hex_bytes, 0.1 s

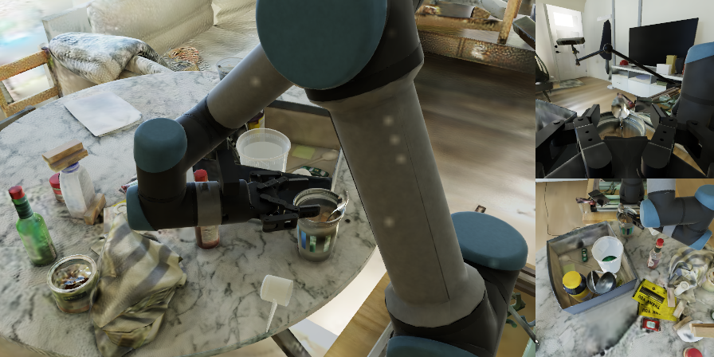R 68 554 643, 97 9 21, 21 0 -98, 63. Camera 715, 0 62 78, 100 0 0

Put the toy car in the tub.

8058007F6800800800421
